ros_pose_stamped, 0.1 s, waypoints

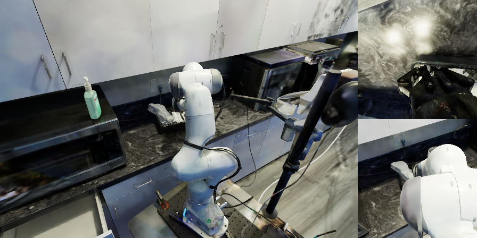R 485 -446 247, 7 -20 -98, 35 92 -17, 12. Camera -302 401 1071, 61 -55 -57, -66 -75 1
pose: {position: {x: 0.4846, y: -0.4456, z: 0.2470}, orientation: {x: 0.176, y: 0.978, z: -0.095, w: 0.054}}
gripper: {position: 0.0122}

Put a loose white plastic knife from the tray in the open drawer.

pose: {position: {x: 0.4815, y: -0.4425, z: 0.3044}, orientation: {x: 0.157, y: 0.979, z: -0.086, w: 0.099}}
gripper: {position: 0.0001}
